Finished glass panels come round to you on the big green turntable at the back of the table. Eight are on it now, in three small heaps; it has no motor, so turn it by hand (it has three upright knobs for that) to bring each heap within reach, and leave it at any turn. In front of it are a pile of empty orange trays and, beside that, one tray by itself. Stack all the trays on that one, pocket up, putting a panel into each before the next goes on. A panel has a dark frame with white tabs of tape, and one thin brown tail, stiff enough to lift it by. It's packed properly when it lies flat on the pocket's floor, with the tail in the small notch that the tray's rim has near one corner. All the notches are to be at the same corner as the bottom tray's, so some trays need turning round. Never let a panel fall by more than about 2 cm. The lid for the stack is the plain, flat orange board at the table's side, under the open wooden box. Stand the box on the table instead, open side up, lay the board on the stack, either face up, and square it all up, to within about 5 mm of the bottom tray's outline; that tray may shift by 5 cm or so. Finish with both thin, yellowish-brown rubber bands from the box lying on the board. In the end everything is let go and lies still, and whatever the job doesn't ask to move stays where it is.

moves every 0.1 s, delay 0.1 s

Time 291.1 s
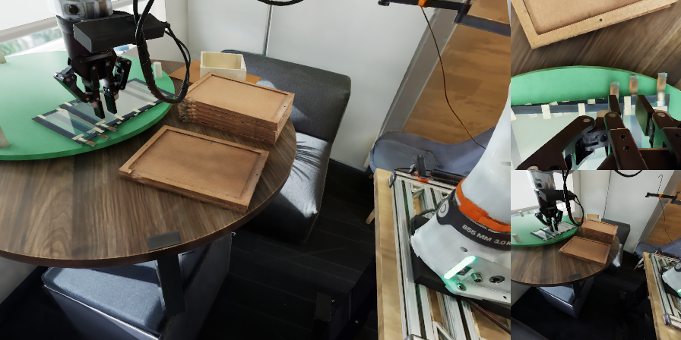C540 R438580378500600500447500415022e553483358

R502518504
R502515504
R502513504
R502512504
R502512503
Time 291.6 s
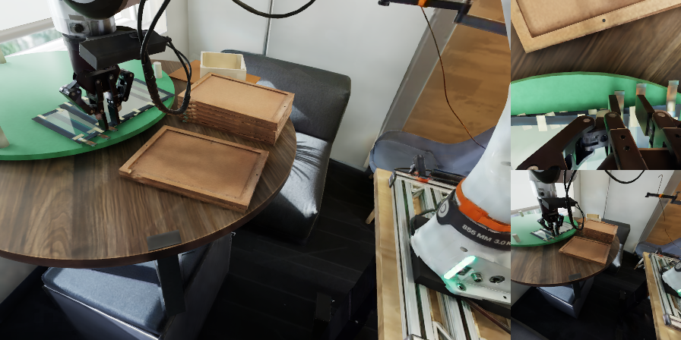C540 R438584378500600499447500415022e552485358

R502513503
R502511503
R502509503
R502506503
R502504503
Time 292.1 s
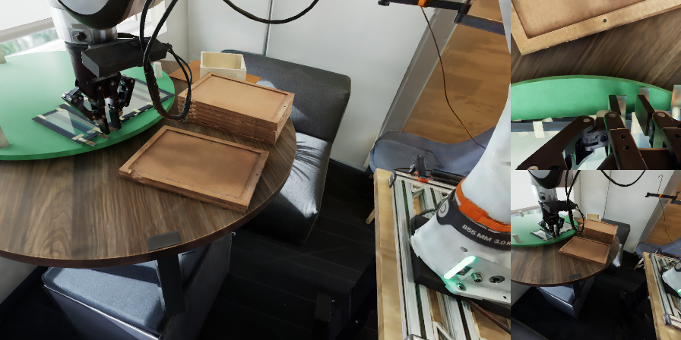C540 R438587378501600500447500415022e551485358

R501503503
R501502502
hold
hold
hold
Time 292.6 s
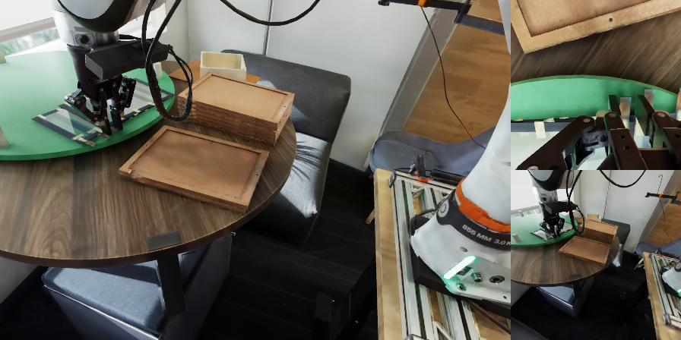C540 R439588379501600500449500414022e551485359

hold
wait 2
R500500500500500500477
R500500500500500500477
R500500500500500500479
R500500500500500500489
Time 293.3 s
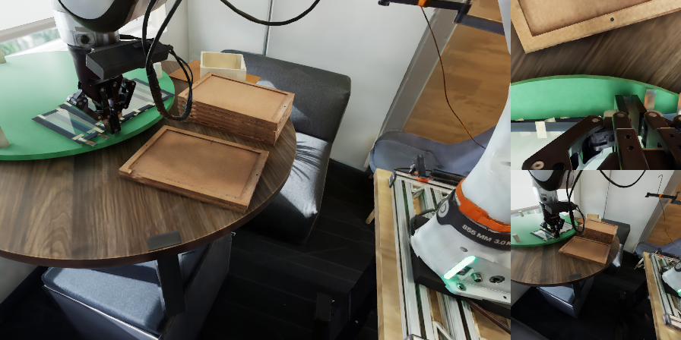C540 R439588379501600500449500414008e552485358

R500500499500500500492
R500500499500500500492
R500500499500500500492
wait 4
R500492500
R500484500
R500465500
R501446501
R512437507500510499492
R523435513499519499492
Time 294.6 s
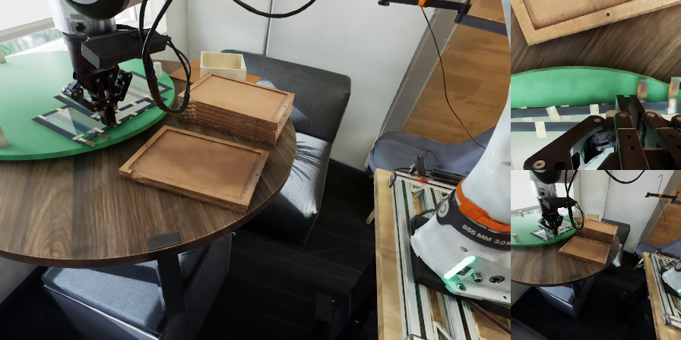C540 R438577381499600501446500416008e555482358

R536451521498532498492
R546468526498540498492
R554482527497545498492
R557489526497547498492
R556490524497548499492
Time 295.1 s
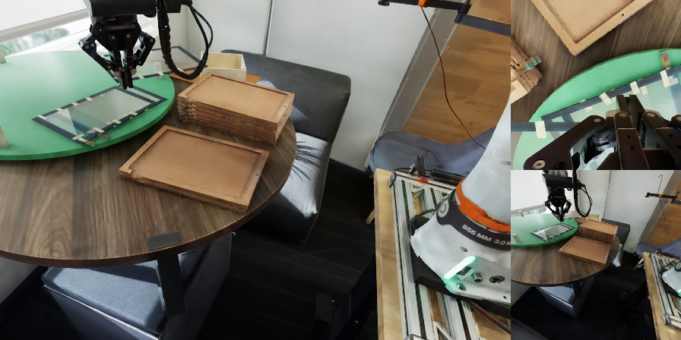C540 R449567392501600502416502446008e562474358

R554488524497549501492
R553487523498549502492
R552486523498550502492
R550489521498548502492
R547492520497546502492
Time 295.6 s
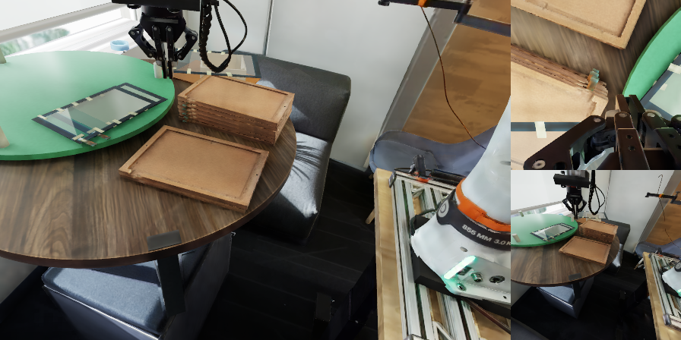C540 R469565406502600503400502508008e572466357

R534501511497534503492
R522509503497523503492
R511508496497513502492
R505504492497508502492
R501498492497505502492
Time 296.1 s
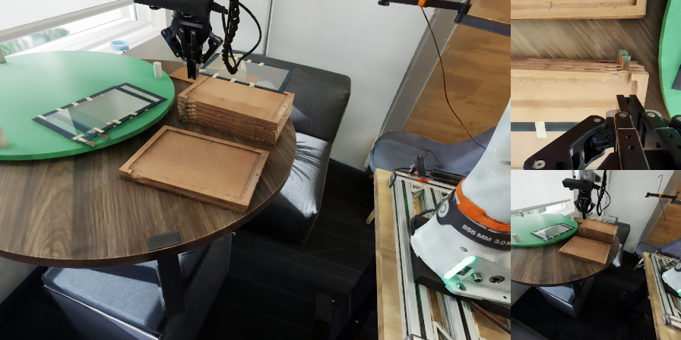C540 R476569410502600502404502529008e576463357

R499494493498504502492
R499493494498504502492
R499493494498503502492
R499493494498503502492
R501495496
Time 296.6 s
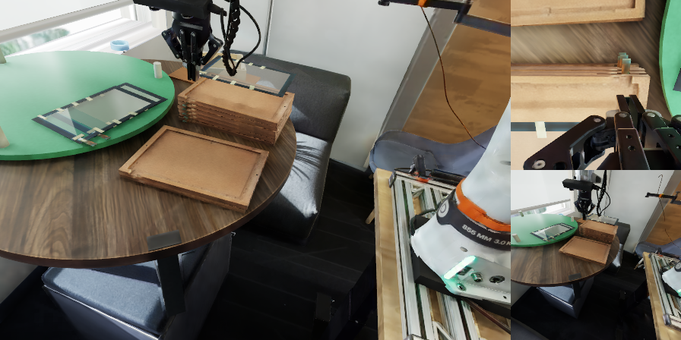C540 R475567409500600500405500532008e577463357

R501497497
R502500499
hold
hold
hold
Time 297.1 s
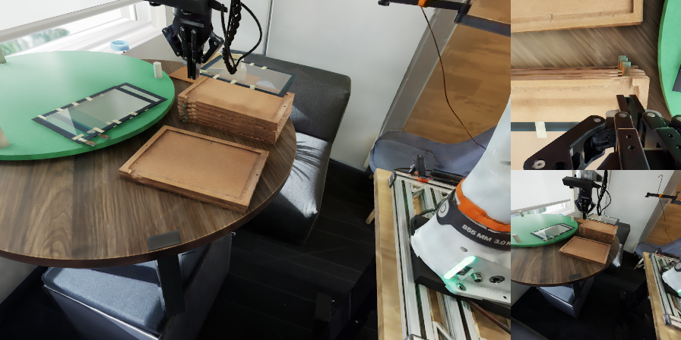C540 R476567408500600500406500533008e577462356

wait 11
R495507498
R492514495
R490520494
R490523493
R491522494500500499492
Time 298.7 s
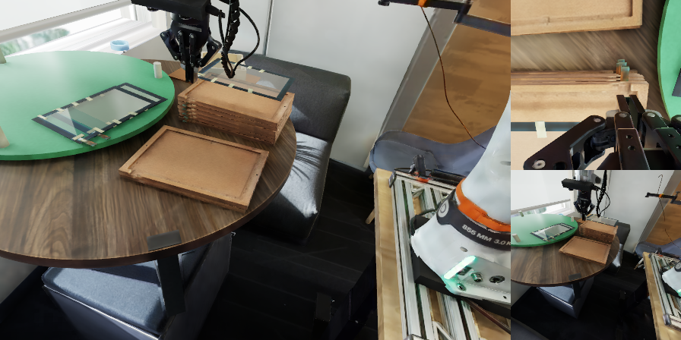C540 R474570407500600500405500532008e576463356

R492519495
R493515496
R494511498
R495510499
R495510499
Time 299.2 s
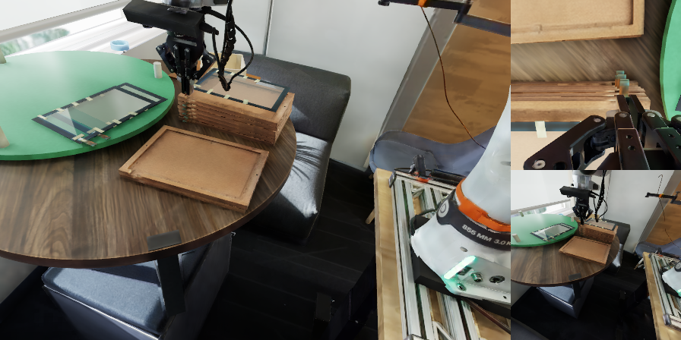C540 R473575406501600500405501532008e573465357

R495512499
R496511499
R496508499
R497506499
R497503499
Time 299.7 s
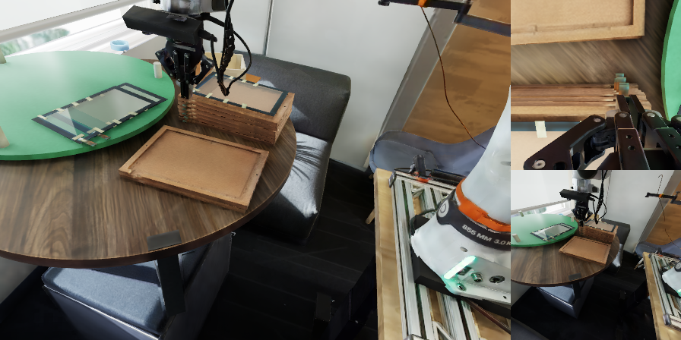C540 R472578406501600500405501532008e572466357

R497503499
R497503499
R497502499
R498502500
hold
hold
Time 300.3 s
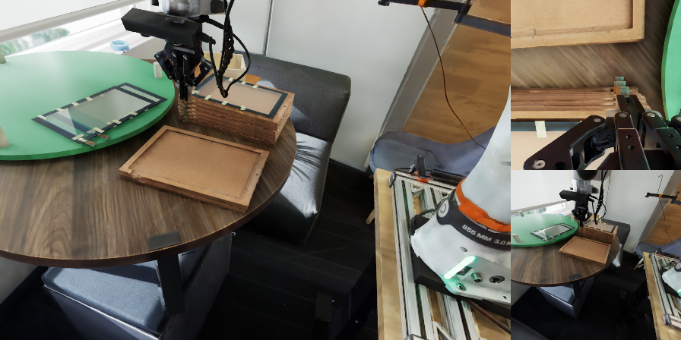C540 R472579405501600500405501532008e571466357

hold
hold
hold
hold
hold
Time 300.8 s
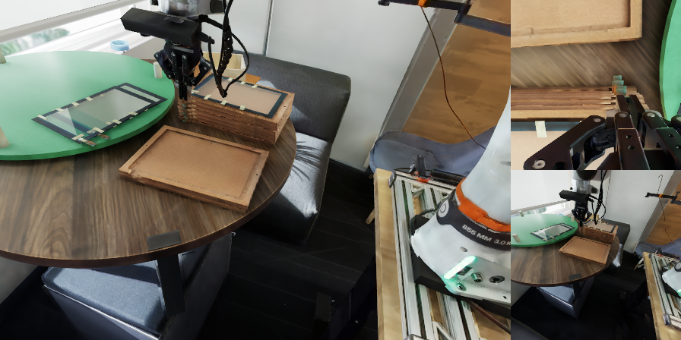C540 R471579406501600500406500533008e571466357

hold
hold
R501500499499499499514
R501500499499500499514
R501500499499500499513
R501500499499500499506
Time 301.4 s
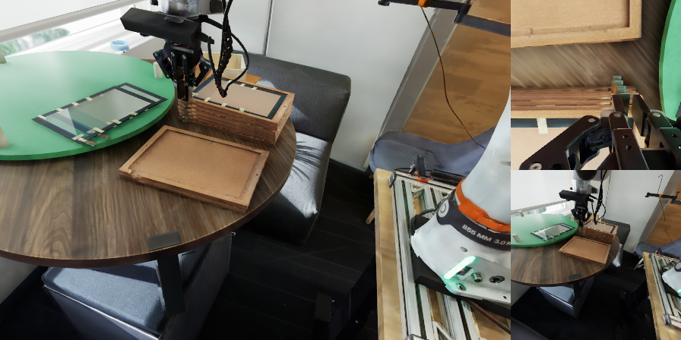C540 R471579406501600500406500533021e571466358

hold
R502499499
hold
hold
hold
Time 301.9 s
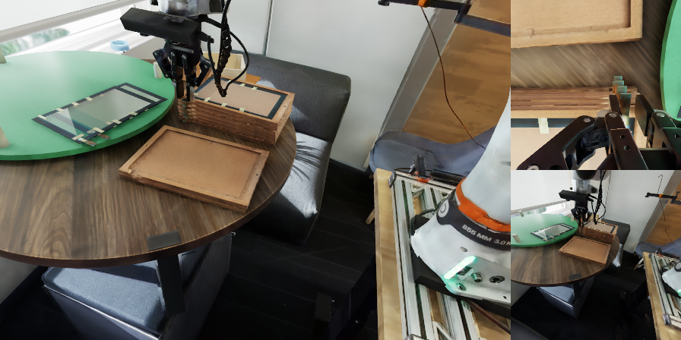C540 R472579405501600499406501533022e571466358

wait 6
R500493500
R500485500500499500500
R505479494500487501500
R511475488499476501500
R519479481498463502500
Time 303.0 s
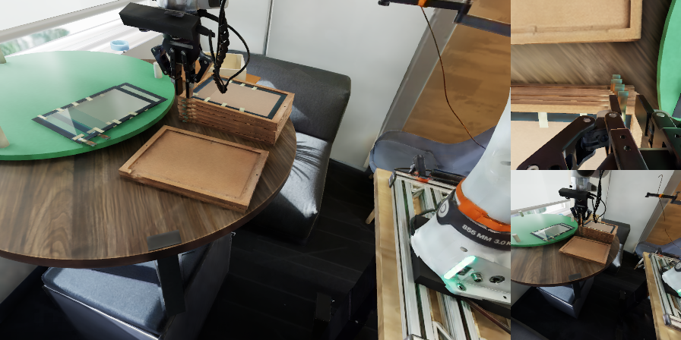C540 R471575405501600499403501523022e572465357

R525485477498456502500
R530492473498451503500
R533496472498449503500
R533498471498448504500
R532498473499448505500
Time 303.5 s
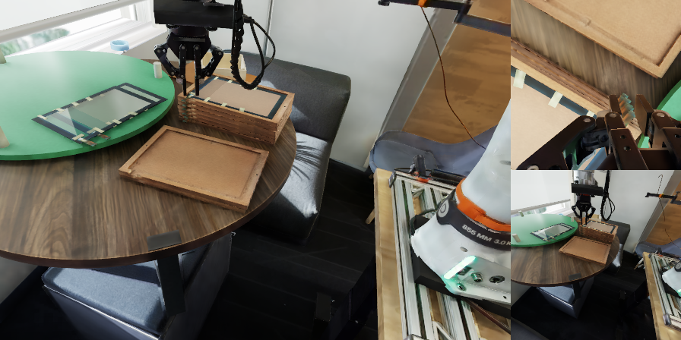C540 R478572397502600495407500462022e579461355

R530498474499448507500
R530498474499448507500
R529498475500450508500
R528498476500452508500
R524498481501462508500
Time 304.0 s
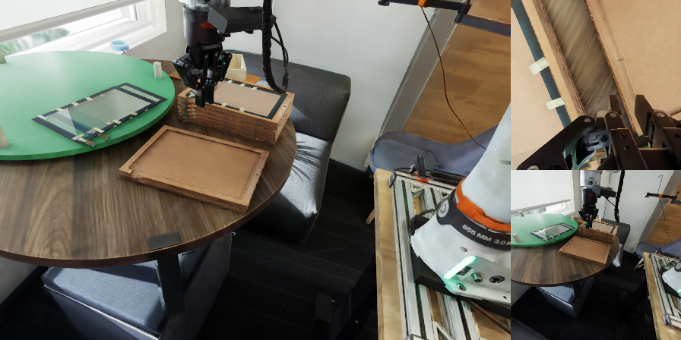C540 R486572387501600490451492413022e586457352

R520498486501471507500
R514498493502483506500
R510498497502491504500
R506499499502496504500
R505499500502498503500
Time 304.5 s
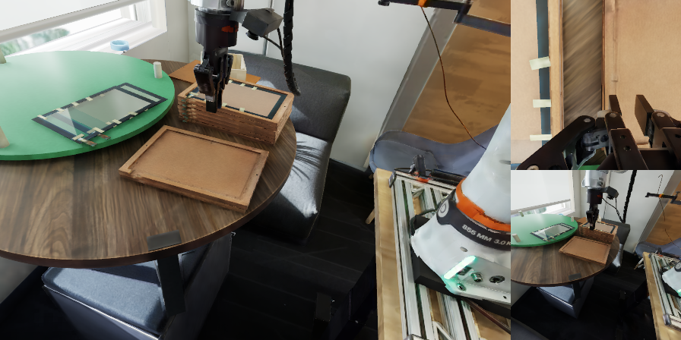C540 R490572384501599489474490404022e591455350

R504500500502500503500
R504499501503500503500
R504499500502500503500
R504499500
R503499500
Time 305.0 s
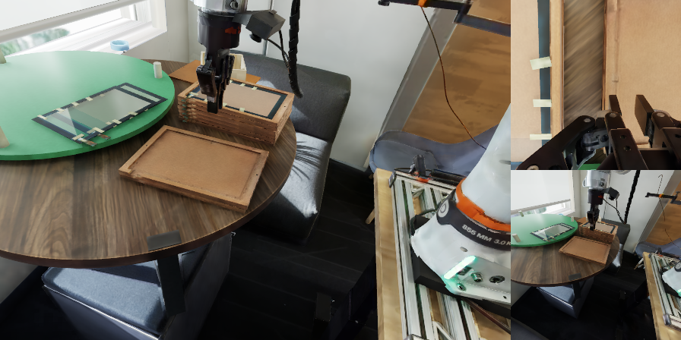C540 R491572384498600491475490404022e592455349

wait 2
R498500501
R498501501
R498501501
R498501501
R498501501
R498501501
R498501501
R498501501
R498501501
R498501501
R498501501
R498501501
R498500501
